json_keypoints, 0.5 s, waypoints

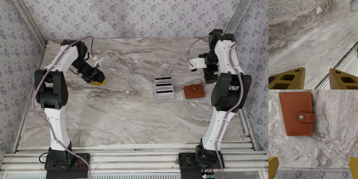R 404 -360 139, 5 -2 -100, 100 7 5, 92. L 351 162 125, -27 -59 -76, -30 -70 65, 28. Camera -166 -7 970, 50 0 -87, 0 -100 -1
{"right": {"points": [398.1, -358.4, 258.8, 348.5, -364.5, 136.1, 460.1, -356.4, 141.8]}, "left": {"points": [383.4, 232.8, 216.9, 344.2, 145.3, 140.7, 358.4, 179.1, 109.8]}}

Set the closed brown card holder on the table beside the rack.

{"right": {"points": [393.9, -359.9, 253.4, 335.8, -365.1, 134.3, 448.4, -356.2, 132.5]}, "left": {"points": [383.0, 233.1, 217.1, 344.9, 145.5, 140.7, 358.6, 179.3, 110.0]}}
